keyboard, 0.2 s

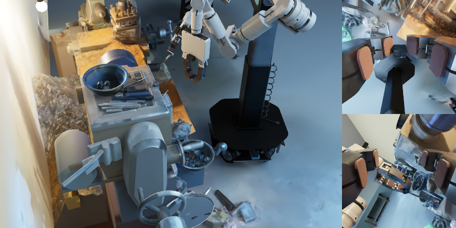R 22 1222 1912, -24 -8 -97, -46 89 4, 101. L 122 1336 1750, 0 100 1, -71 0 71, 27. Base. Head 10 62. Camera 2258, 0 67 74, 100 0 0

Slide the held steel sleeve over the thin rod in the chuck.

L> x1 B 1 4 1.1
